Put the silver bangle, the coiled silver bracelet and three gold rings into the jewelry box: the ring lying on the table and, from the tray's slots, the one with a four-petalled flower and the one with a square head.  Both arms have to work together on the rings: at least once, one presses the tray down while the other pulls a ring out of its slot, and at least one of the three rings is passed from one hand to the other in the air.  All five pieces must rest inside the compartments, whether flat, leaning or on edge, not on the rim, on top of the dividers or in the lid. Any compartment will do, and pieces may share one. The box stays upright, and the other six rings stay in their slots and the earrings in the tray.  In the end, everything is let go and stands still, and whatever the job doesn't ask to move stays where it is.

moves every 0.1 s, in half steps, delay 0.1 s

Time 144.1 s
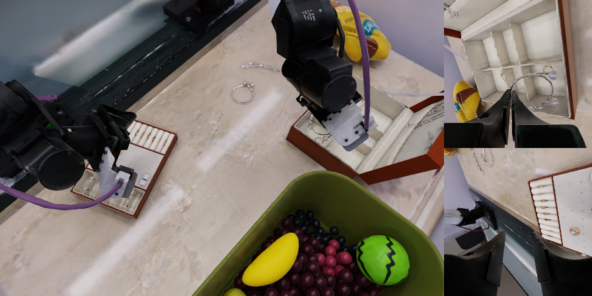C563 R457627324564564543454576454039 L562631336567574490430557458003

L500538506
L499544508
L498542507
L498542507
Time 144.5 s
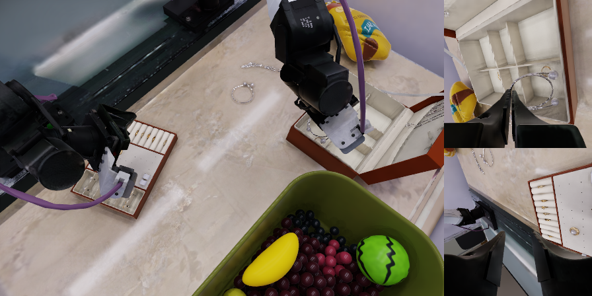C563 R457627324564564543454576454039 L562635336566574490430557458003

L500540506
L500532503
L501530502
L501530502
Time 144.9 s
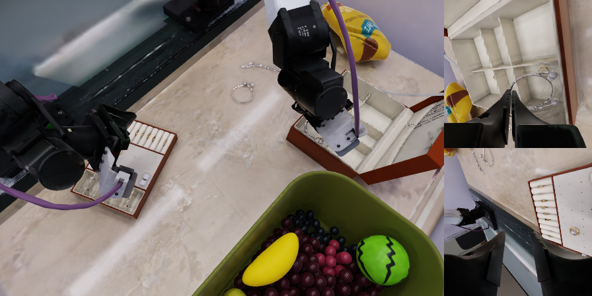C563 R457627324564564543454576454039 L562638337566574490430557458003

L500532503
L503538503
L503538500
L503538500
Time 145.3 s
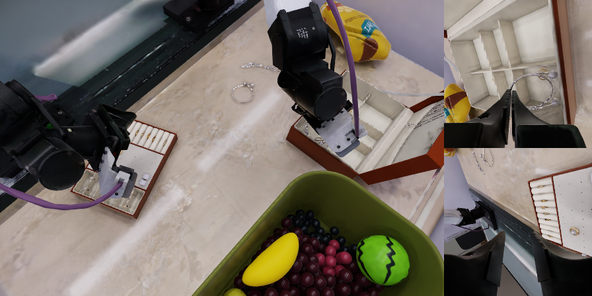C563 R457627324564564543454576454039 L562639336567573489430557457003

L503538503505500503500
L501538504508500503500
L500538506508500503500
L501538507508500503500
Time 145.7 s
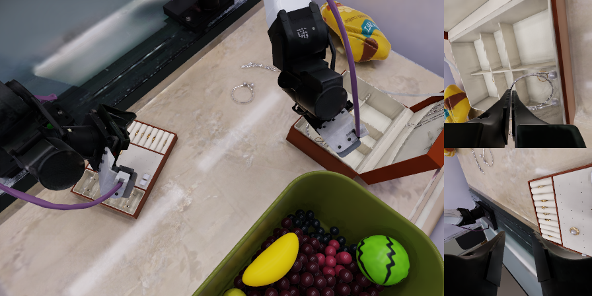C563 R457627324564564543454576454039 L562639336567573488430557457003

L501534504507500505500
L501520504
L501506502
hold
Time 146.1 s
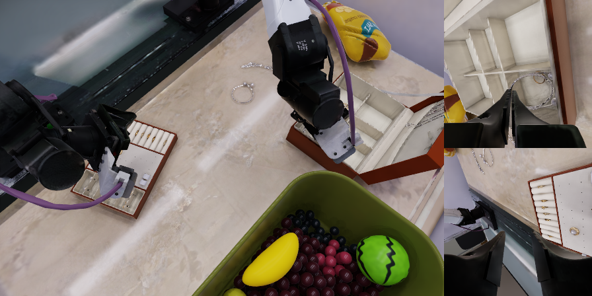C563 R457627324564564543454576454039 L562644337566575491429558459003

L499496498
L499496498
L499496498
L499496498
L499496498
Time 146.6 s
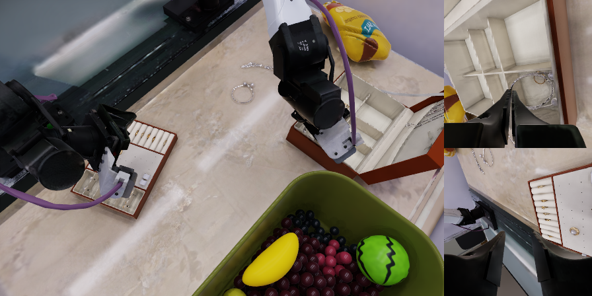C563 R457627324564564543454576454039 L562644337566575491429557459003

L500494500
L500494500
L500494500
L500494500499500498514
L500494500499500498510
L500494500499500498508
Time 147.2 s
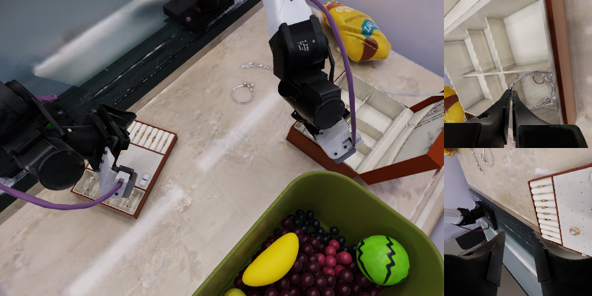C563 R457627324564564543454576454039 L562644337565575491429557459009

L500494500
L500496500
L500496500
L500494500
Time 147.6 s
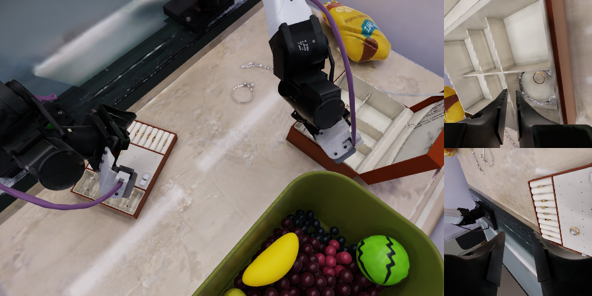C563 R457627324564564543454576454039 L562644337565575491429557459013

L500496500
L500496500
L493462504498502504500
L487428506496504511500
L464420523494506518500
L445420534493508525500
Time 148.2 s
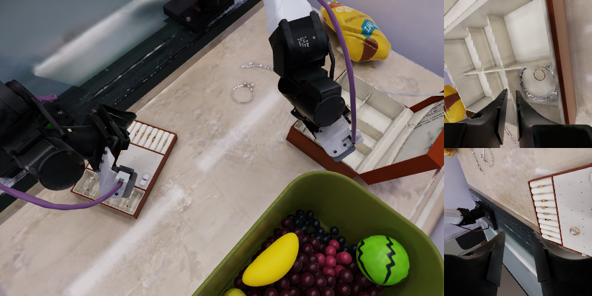C563 R457627324564564543454576454039 L561641337564576490427555459013

L431434546491508529500
L419474559495508531509
L412512563499506533509
L406536563500506534507
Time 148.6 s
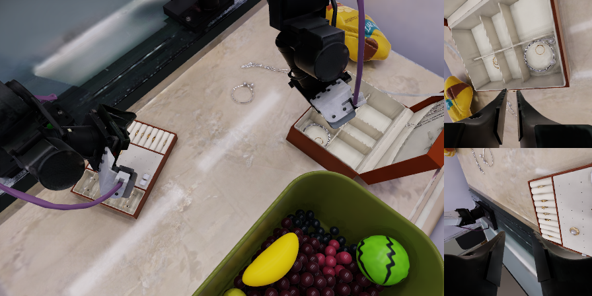C563 R457627324564564543454576454039 L554629344556581483421546459018

L426532540499504527500
L425524536495504525500
L423516530491504523500
L410518543491506526500
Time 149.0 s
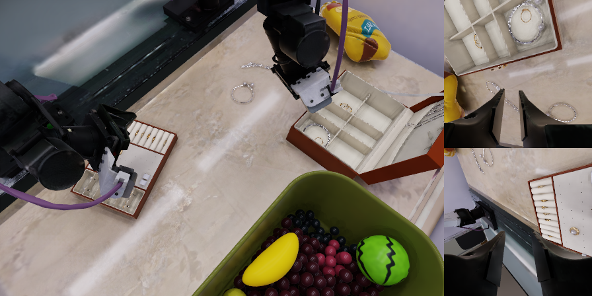C563 R457627324564564543454576454039 L544633353546587483416537462021

L429512527490504522500
L430512523490504522500
L429516525490504525500
L416524541492504528500
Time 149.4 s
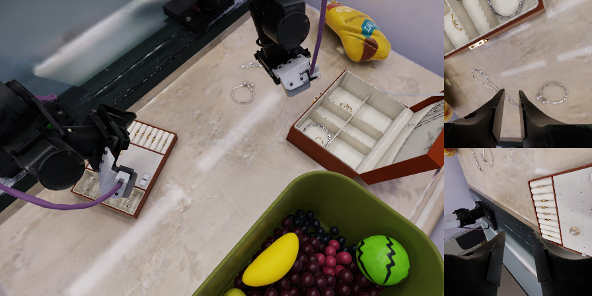C563 R457627324564564543454576454039 L535633360538590479412529463021

L428518530494504524500
L432516525491504523500
L435518519493504522500
L433526526494504524500
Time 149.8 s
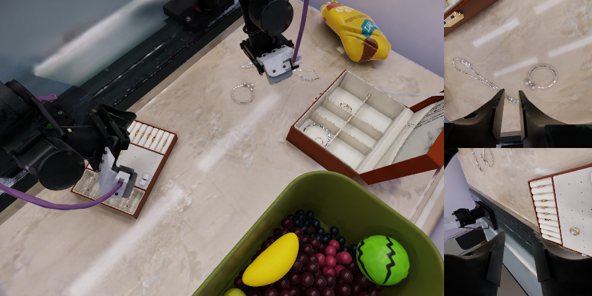C563 R457627324564564543454576454039 L526635367530592475409520465021

L437522522496504522500
L446516515496502520500
L458512507496500517500
L468518496496500517500
